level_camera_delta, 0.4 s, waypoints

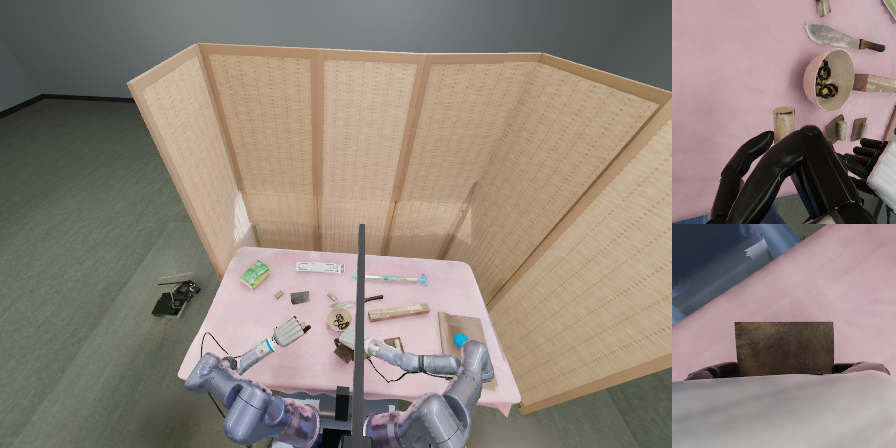R 64 1154 377, -31 89 -35, -77 -2 64, 74, tips -13 82 129, -22 142 139, -28 80 91, -40 81 72, -56 80 65. L -115 1107 453, 56 81 17, 78 -59 22, 20, tips 28 95 108, 52 117 129, 42 81 77, 52 80 59, 66 80 48. Camera 1233, 1 72 70, 100 -2 0

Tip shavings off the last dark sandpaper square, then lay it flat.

R503562489531497473483t500500500i500500500m500500500r500500500 L500500500500500500480t500500500m500500500
